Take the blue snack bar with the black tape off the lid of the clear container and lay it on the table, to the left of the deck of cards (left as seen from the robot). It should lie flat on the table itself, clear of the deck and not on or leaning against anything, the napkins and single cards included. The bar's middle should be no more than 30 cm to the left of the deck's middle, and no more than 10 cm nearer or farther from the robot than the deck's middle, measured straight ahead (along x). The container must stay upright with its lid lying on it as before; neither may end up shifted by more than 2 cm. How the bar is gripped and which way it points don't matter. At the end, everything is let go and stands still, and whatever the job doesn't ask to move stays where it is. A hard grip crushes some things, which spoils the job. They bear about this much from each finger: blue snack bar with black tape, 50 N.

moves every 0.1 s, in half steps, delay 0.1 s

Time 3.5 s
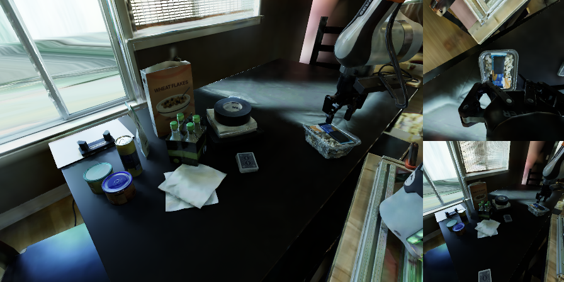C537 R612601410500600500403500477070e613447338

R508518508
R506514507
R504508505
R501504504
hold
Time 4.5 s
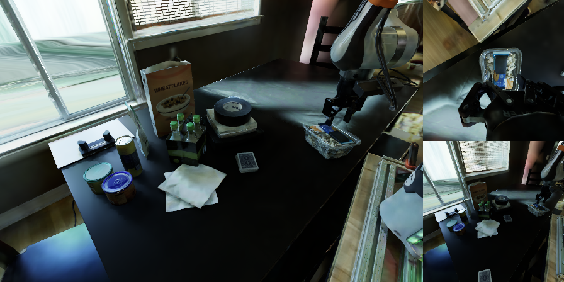C537 R613604411500600500403500476070e611448341

hold
hold
R502504501
R502510501
R503516503500502500500
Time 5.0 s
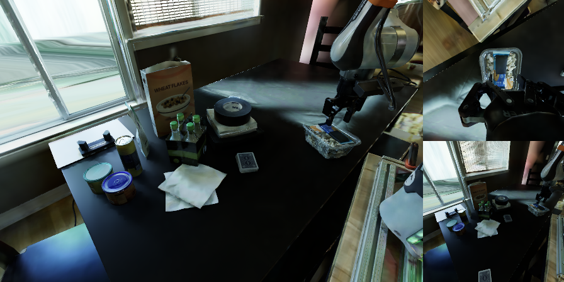C537 R613604412499600500403499476070e611448342

R505520503
R503522503
R502524506499502498500
R500524506
R500524506
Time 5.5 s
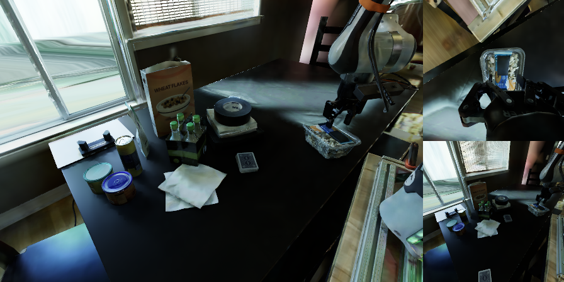C537 R615607412499600500402500478070e609450345

R502524506500502500500
R502520506
R502518506
R501520504
R499520504
